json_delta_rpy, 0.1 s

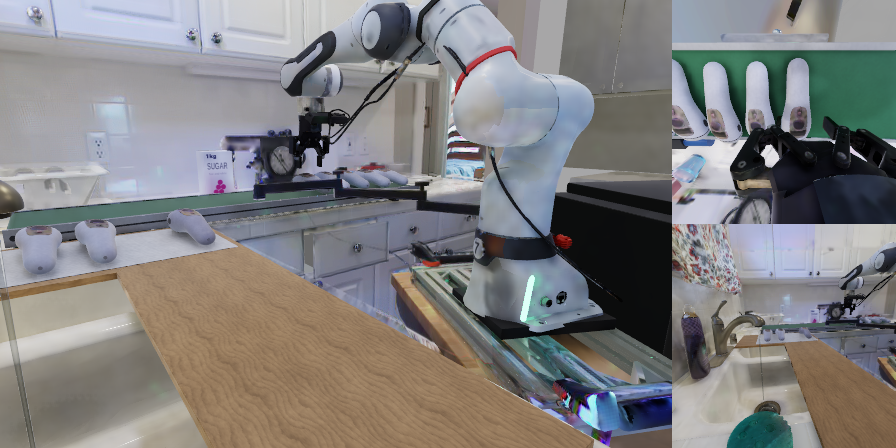R 267 -738 128, 2 -8 -100, 90 44 -1, 76. Camera 400 591 237, -16 -96 -22, -99 17 0

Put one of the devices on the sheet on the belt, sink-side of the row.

{"arm": {"grip": 0.87}}
